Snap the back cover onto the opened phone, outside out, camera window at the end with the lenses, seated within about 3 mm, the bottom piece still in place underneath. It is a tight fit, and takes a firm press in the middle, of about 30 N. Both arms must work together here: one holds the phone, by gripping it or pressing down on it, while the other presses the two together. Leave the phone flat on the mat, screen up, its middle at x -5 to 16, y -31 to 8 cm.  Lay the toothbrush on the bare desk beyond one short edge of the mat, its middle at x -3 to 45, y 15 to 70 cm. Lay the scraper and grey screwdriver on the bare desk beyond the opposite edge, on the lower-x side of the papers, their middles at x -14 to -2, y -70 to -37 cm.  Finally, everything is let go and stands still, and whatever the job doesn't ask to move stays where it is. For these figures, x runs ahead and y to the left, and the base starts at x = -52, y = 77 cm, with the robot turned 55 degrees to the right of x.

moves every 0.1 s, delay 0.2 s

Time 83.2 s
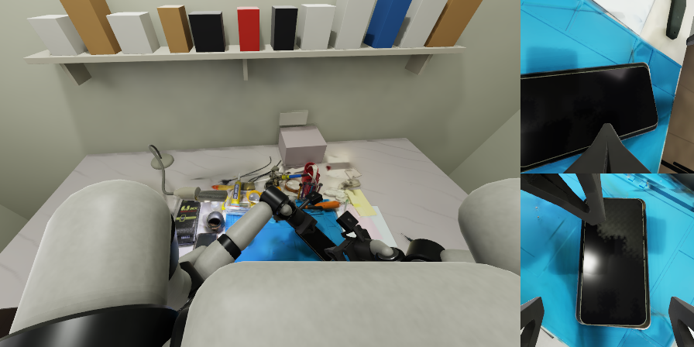C547 R559645310460577550580502561087e620544249 L547651323567573490538455419000e460600268

R501498503 L493496500
R500498502 L495498499
L496499499
L496499499
L496499499
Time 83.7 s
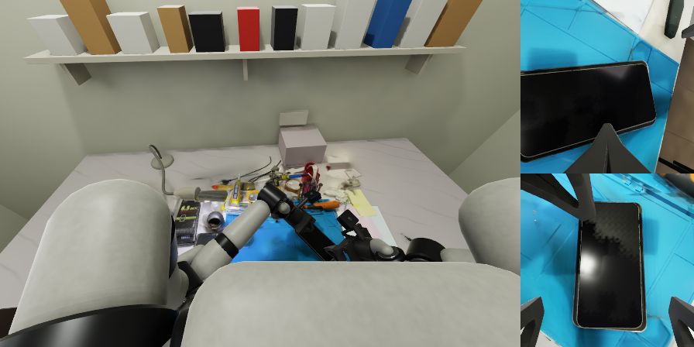C547 R560645311461577551580501560087e620543249 L546649323567573490538455419000e458599268

L496499499
L497499500
hold
hold
hold
hold
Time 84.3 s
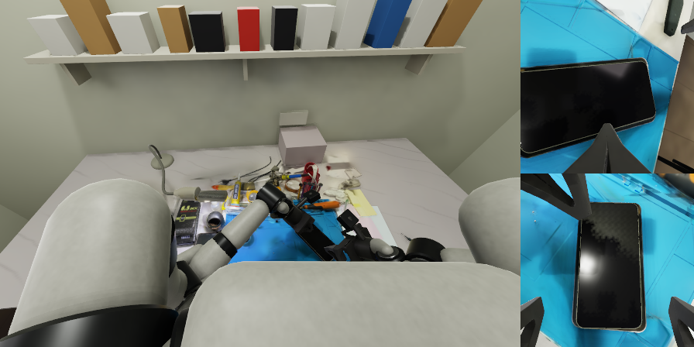C547 R560645311461577551580501560087e620543249 L545649323567574490537455419000e458599268

hold
hold
hold
hold
hold
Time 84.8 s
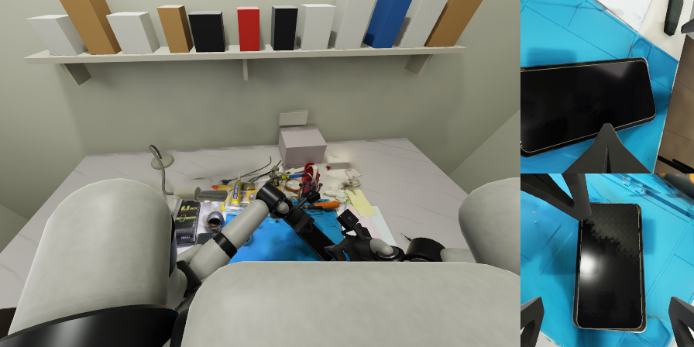C547 R560645311461577551580501560087e620543249 L545649323567574490537455419000e458599268

hold
hold
hold
hold
hold
